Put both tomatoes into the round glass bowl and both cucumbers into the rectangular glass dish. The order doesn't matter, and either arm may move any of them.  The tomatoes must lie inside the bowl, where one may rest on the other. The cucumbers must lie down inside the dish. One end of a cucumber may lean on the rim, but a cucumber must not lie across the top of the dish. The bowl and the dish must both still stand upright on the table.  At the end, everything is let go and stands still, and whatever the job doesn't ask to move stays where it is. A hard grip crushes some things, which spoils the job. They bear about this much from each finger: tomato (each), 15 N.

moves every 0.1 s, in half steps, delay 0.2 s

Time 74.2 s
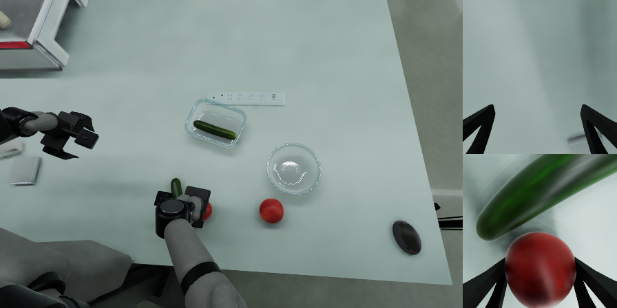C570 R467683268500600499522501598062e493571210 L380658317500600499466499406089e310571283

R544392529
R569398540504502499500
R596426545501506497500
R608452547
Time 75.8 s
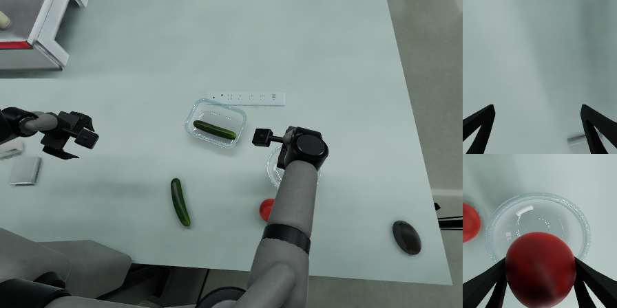C570 R536659301499600501531499595062e497575225 L380658317500600499466499406089e311571283

R496496501
R498494501
R501494502
R499494503
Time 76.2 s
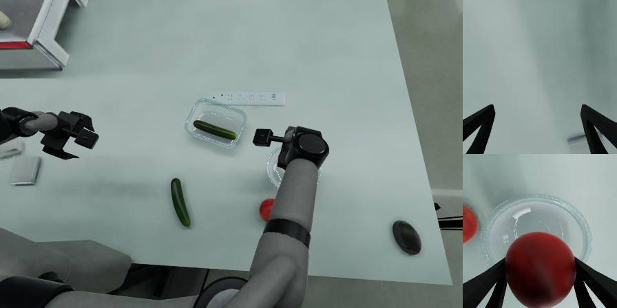C570 R535661301499600500530500595062e497576226 L380658317500600499466499406089e311571283

R501494502
R501494502
R499496503
R499496503
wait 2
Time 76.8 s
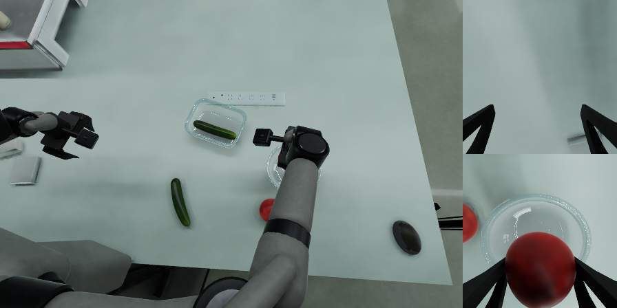C570 R535660301499600500529500596062e497576226 L380658317500600499466499406089e311571283

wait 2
R497516499
R497530497
R495566493
R490596491
R490602489
R496586489
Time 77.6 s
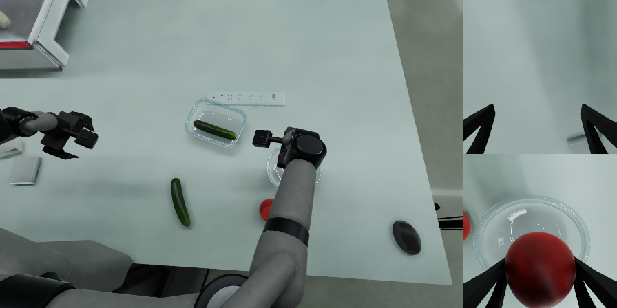C570 R535668302500600502528498596062e498579228 L380658317500600499466499406089e311571283

R502558493
R503538497
R502520499499504498515
R502512499499504498515
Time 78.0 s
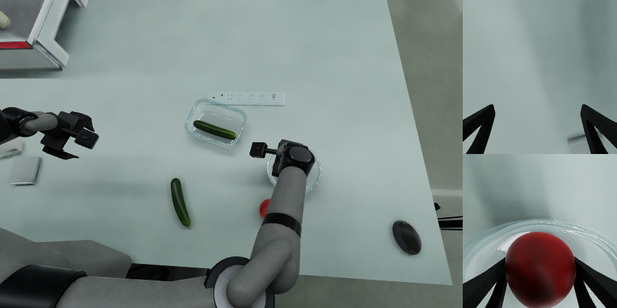C570 R534681300499600500528501596062e498585230 L380658317500600499466499406089e311571283

R501510497500502500510
R501508497
R501508497
R501508496
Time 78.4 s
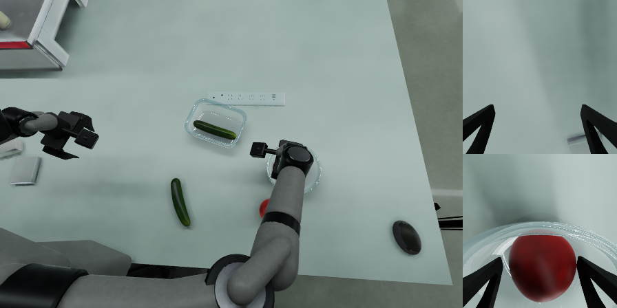C570 R534681301499600500530500596076e498585231 L380658317500600499466499406089e311571283

R499508496
R499506498
R499504498
R499504498
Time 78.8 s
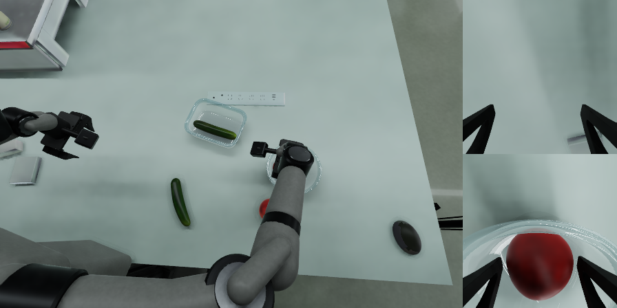C570 R534681301500600500530500595076e498585231 L380658317500600499466499406089e311571283

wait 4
R499484498
R499468498
R494428487500496500514
R495388480502494499514
R487388445501468497508
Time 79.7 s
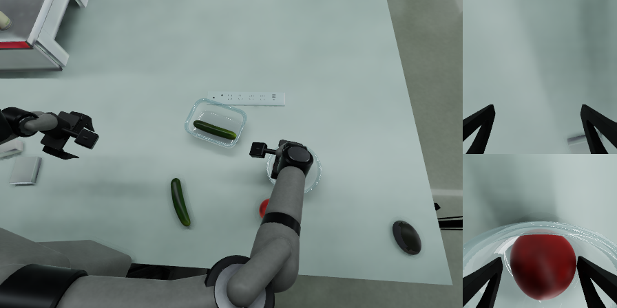C570 R533677299499600499528501596082e498582227 L380658317500600499466499406089e311571283

R476410413501444497500
R467456387499434498500
R469486381499432498500
R468518397500438500500
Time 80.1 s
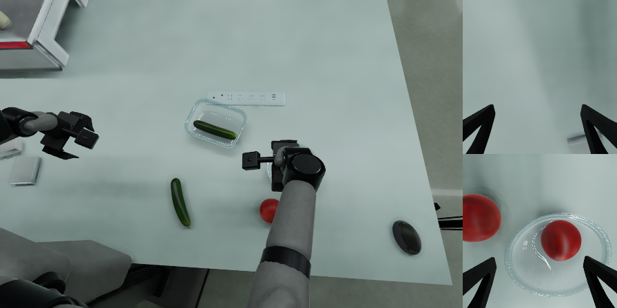C570 R527661286499600500493500600089e496571215 L380658317500600499466499406089e310571283

R471536411502446499500
R482540447500466500500
R486540473498482501500
R499520496500492500500
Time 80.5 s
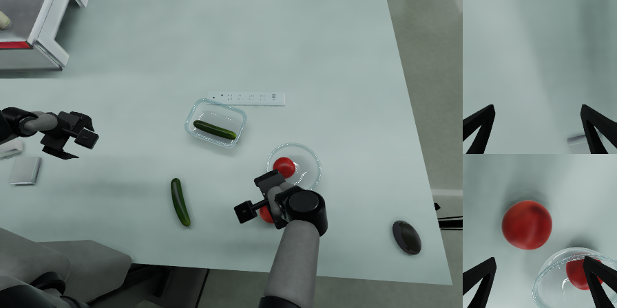C570 R521667268499600500457499590089e493567206 L380658317500600499466499406089e310571283

R498506501
hold
hold
hold
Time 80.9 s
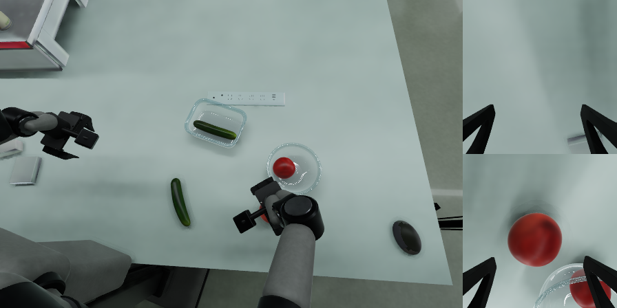C570 R521669267499600500454500589089e494568206 L380658317500600499466499406089e311571283

R502510499
R503520497
R504542494
R507556495
R504556494
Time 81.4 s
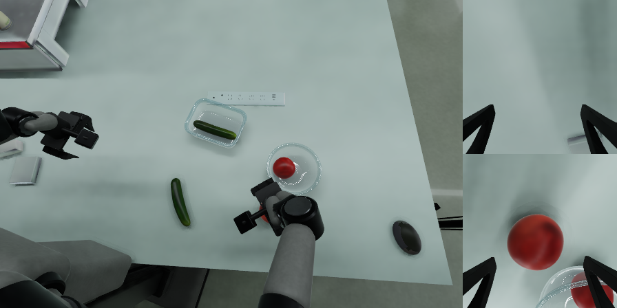C570 R521673267499600501453499588089e494570207 L380658317500600499466499406089e311571283

R501546496
R503530501501500497495
R503522501501500497495
R502512499499500498495
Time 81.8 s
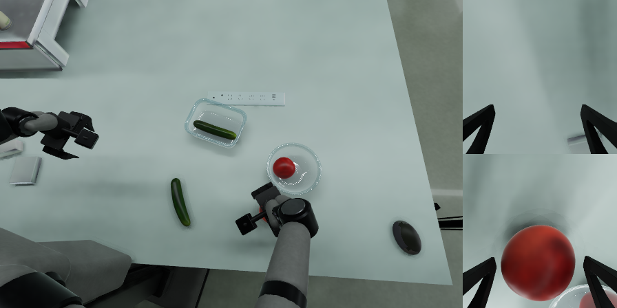C570 R522682266499600501453499588088e496573210 L380658317500600499466499406089e311571283

R502506499499502498495
R504502501499502498495
R504502501499502498495
R503502501500500500495
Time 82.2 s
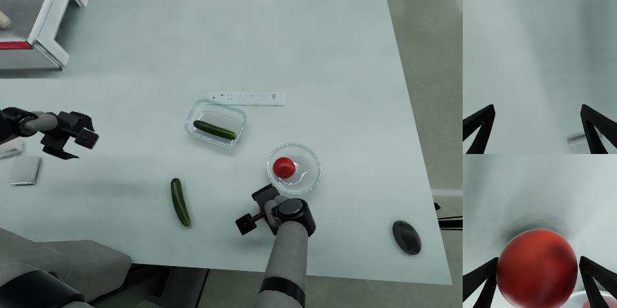C570 R522683266499600501453499588079e496574211 L380658317500600499466499406089e311571283

R502500499500500500495
R500500500500500500495
R500500500500500500495
R500500500500500500495
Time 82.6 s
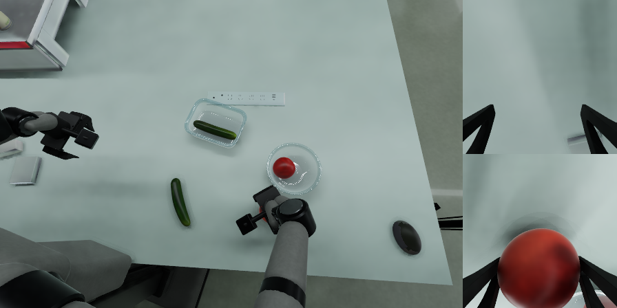C570 R522683266499600500453499588072e496574211 L380658317500600499466499406089e311571283

R500500500500500500495
R500500500500500500495
R500488500500500500495
R501474502500500500508
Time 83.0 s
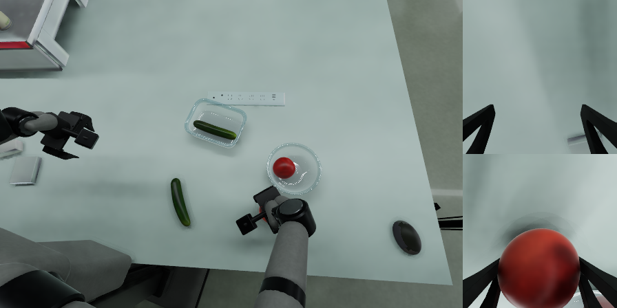C570 R522683266499600500453499588070e496574211 L380658317500600499466499406089e311571283

R504442505
R510410511
R533388533503516497500
R547386549505532496500
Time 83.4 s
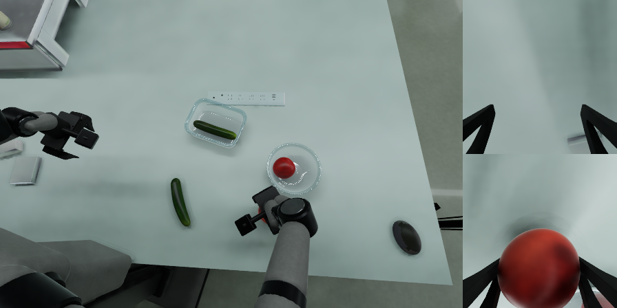C570 R522676266498600498453501588070e495572210 L380658317500600499466499406089e311571283

R560416564503548497500
R569446571501560497500
R568478580502562499500
R562492582503562501500
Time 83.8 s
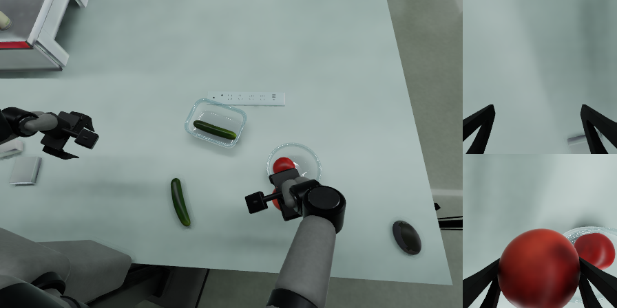C570 R534659276500600499484501599070e495569212 L380658317500600499466499406089e311571283

R560504574501554502500
R553508566499544503500
R535508551501528502500
R518510534501514502500
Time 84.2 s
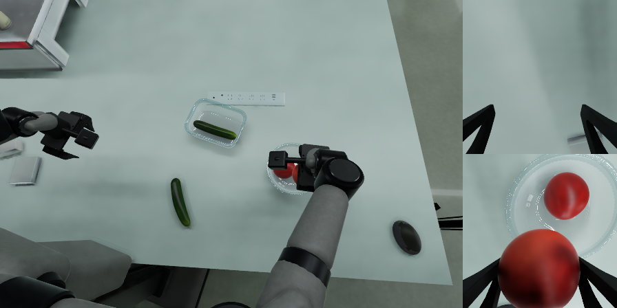C570 R548658291500600500523500597070e497575223 L380658317500600499466499406089e311571283

R505506515
R508498504
R504494501
R506492500
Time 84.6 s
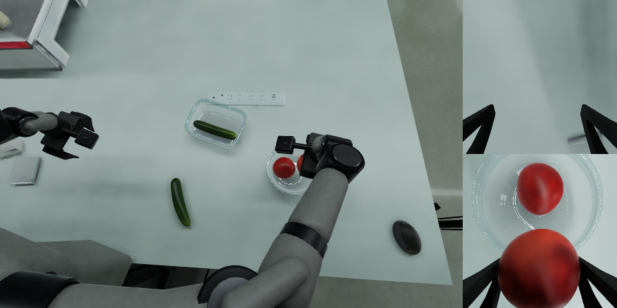C570 R549661296499600500529500596070e498579229 L380658317500600499466499406089e311571283

R504492501
R504492501
R503494501
R503494501
R503494501
R501496502
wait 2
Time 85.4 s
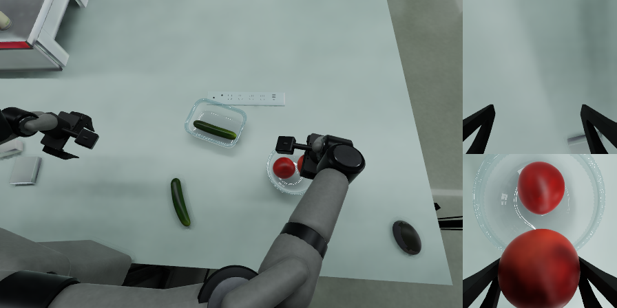C570 R549660296499600500529500596070e498579229 L380658317500600499466499406089e311571283

hold
R500510500
R501520497
R502546493
R502570489
R496574489
R494560494
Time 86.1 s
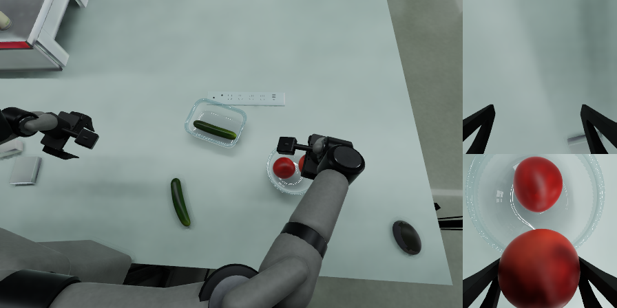C570 R551665295500600501530499595070e498581230 L380658317500600499466499406089e311571283

R496538499
R499528498
R499522496500500500514
R501514496500498500514
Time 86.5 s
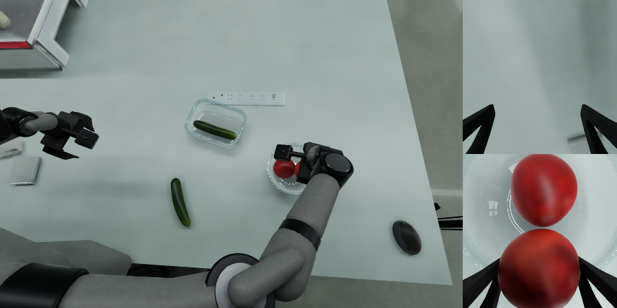C570 R550673295499600500530500595070e499585232 L380658317500600499466499406089e311571283

R498512494500498500509
R497512492
R495512493
R494512494
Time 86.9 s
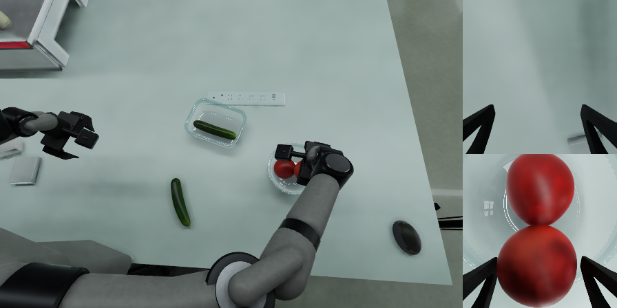C570 R551673296500600501530498595083e499585232 L380658317500600499466499406089e311571283

R494510496
R497508497
hold
hold
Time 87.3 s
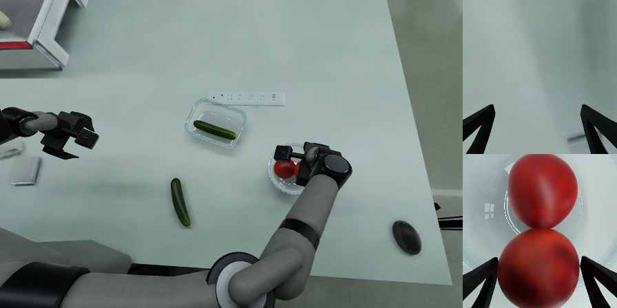C570 R550675295500600501530499596083e499586232 L380658317500600499466499406089e311571283

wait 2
R496484499
R490470497
R454454489499488498500
R423440485499476498500
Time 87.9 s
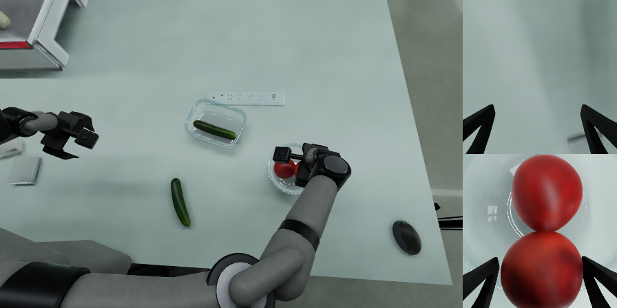C570 R548674294500600500528500596083e498583229 L380658317500600499466499406089e311571283

R396452481502454499495
R393464478504440499495
R392480474502430499490
R397488479502430499490
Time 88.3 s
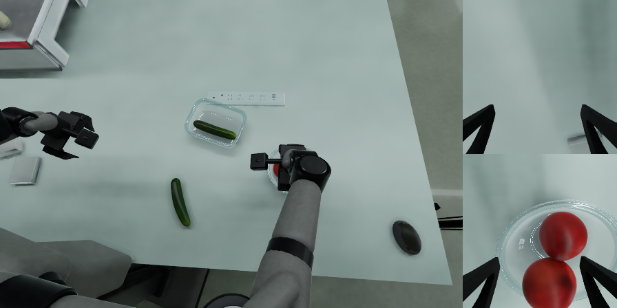C570 R528667290499600500497500600078e497574220 L380658317500600499466499406089e311571283

R405490482502432499490
R407492482500430500490
R409492483502428499491
R409492483502428499495
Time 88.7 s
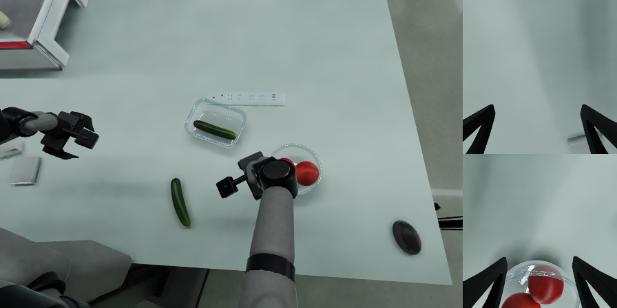C570 R506666285499600499448500585062e495570214 L380658317500600499466499406089e311571283

R407494482502430499500
R408494485502430499500
R403494483500428500500
R401494484502428499500
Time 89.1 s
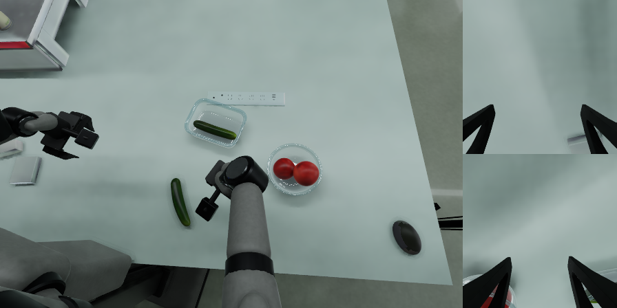C570 R487666280499600500412499548057e494568213 L380658317500600499466499406089e311571283

R387498484502426499500
R381500480500428500500
R381506482500436500500
R388510482501444502500
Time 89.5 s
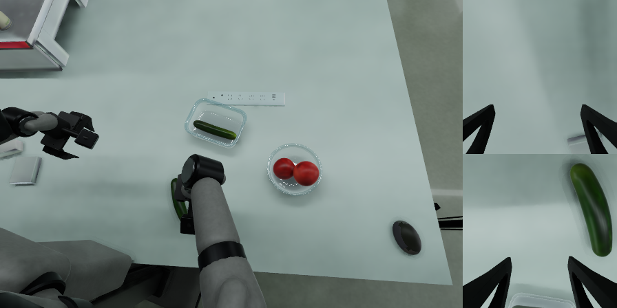C570 R466666276500600499400499498057e494569216 L380658317500600499466499406089e311571283

R426516488502464499500
R458522494502480499500
R487516498499492498500
R495506504
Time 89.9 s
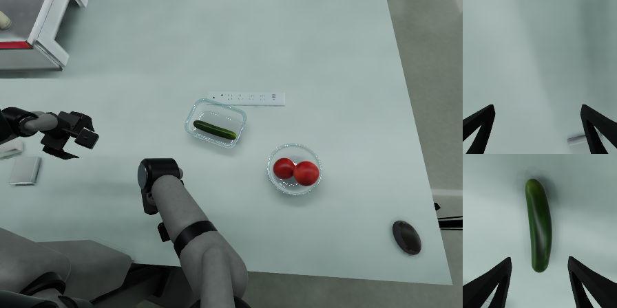C570 R450668272499600499405499470057e495572222 L380658317500600499466499406089e311571283

R499500504
R504500505
R501500504
R501500504
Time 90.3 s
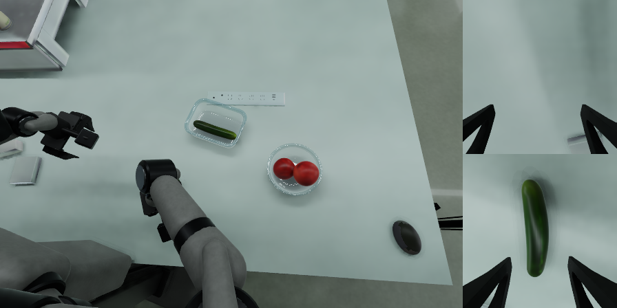C570 R449669272499600499405499469057e495573224 L380658317500600499466499406089e311571283

hold
hold
R501512504
R500526506
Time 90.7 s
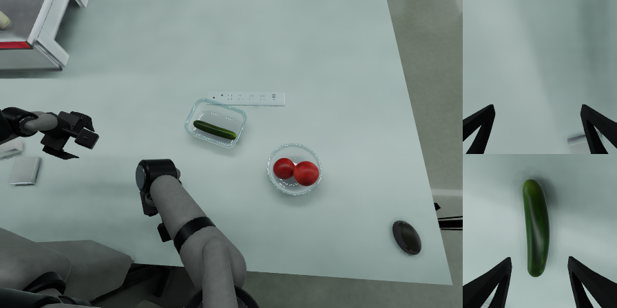C570 R449669272499600499405499469057e495574225 L380658317500600499466499406089e311571283

R499554509
R498576507
R496572501
R491558499499498504500
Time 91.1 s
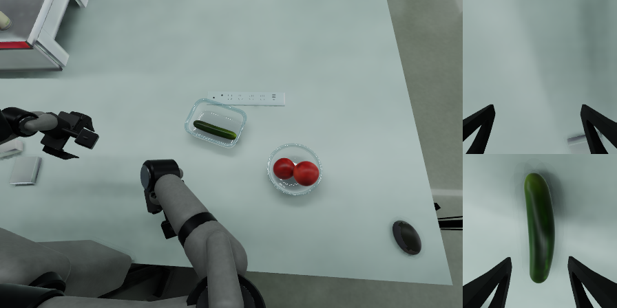C570 R450678275501600500405501470057e496578228 L380658317500600499466499406089e311571283

R492538501
R495530498
R495516498501500502494
R497508499500500500494
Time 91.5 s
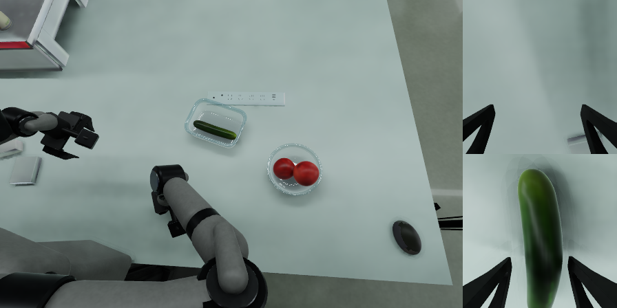C570 R449687275500600499405499469057e497584231 L380658317500600499466499406089e311571283

R497502497500500500489
R497502499501500502489
R498500501500500500489
R497500499500500500489
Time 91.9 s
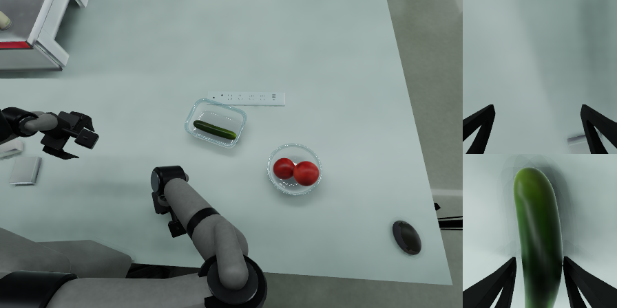C570 R449688275500600500405499469041e497585231 L380658317500600499466499406089e311571283

R499500498500500500489
R500500500500500500489
R500500500500500500494
R500500500500500500494
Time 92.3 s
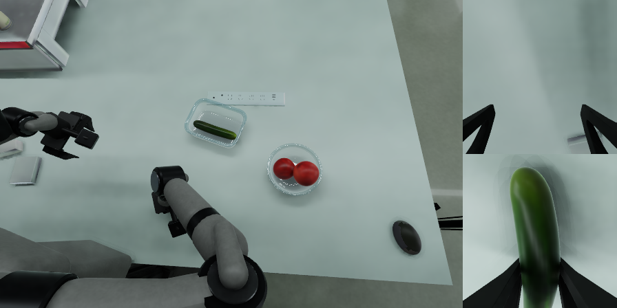C570 R449688275499600500405499469033e497585231 L380658317500600499466499406089e311571283

R499500498500500500494
R499500498500500500505
hold
hold
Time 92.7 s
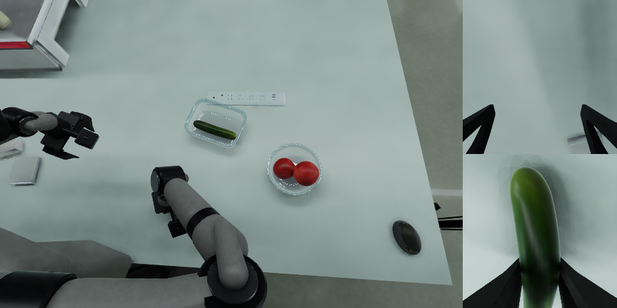C570 R449688275499600500405499469033e497585231 L380658317500600499466499406089e311571283

R500484500
R498468501
R503428508
R512396515
R526384550504520499500
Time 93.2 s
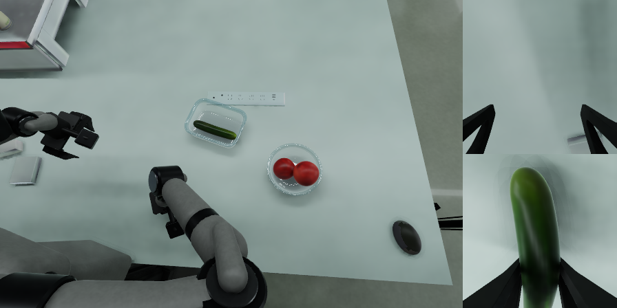C570 R448682273498600498405497469033e496581230 L380658317500600499466499406089e311571283

R537390570503540497500
R547420581502558495500
R545444586503568497500
R538470584504570499500
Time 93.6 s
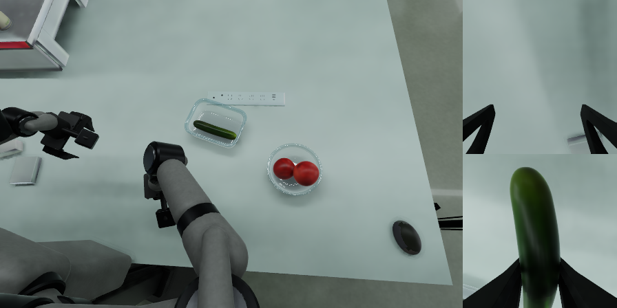C570 R453662284498600498400498494033e494571228 L380658317500600499466499406089e311571283

R535480581504570499500
R531488576502570499500
R531490576501570497500
R527492573502570499500
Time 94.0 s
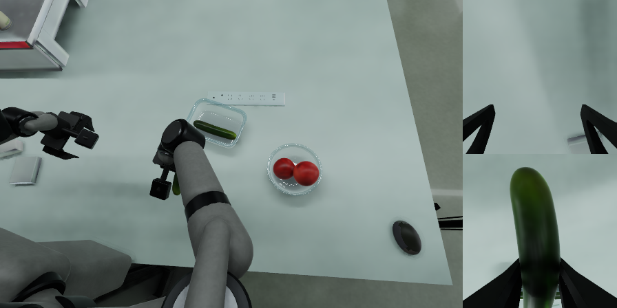C570 R461659300499600499411499545033e492568230 L380658317500600499466499406089e311571283

R527496571501570502500
R528496569500570500500
R528498569500570500500
R522498571501568502500
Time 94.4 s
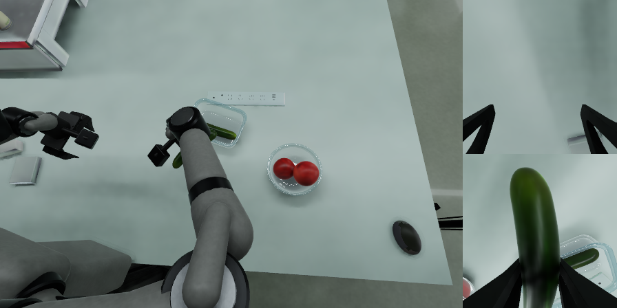C570 R468658314500600500446500584033e492570236 L380658317500600499466499406089e311571283

R526498574501568502500
R529500577501570502500
R528500581501570502500
R528502586501564502500
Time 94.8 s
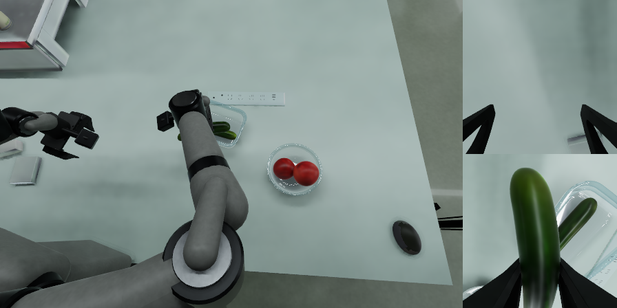C570 R475658329501600500494500600033e490574246 L380658317500600499466499406089e311571283

R525504589501558502500
R515506567501538502500
R503508546501520502500
R499506522501508502500
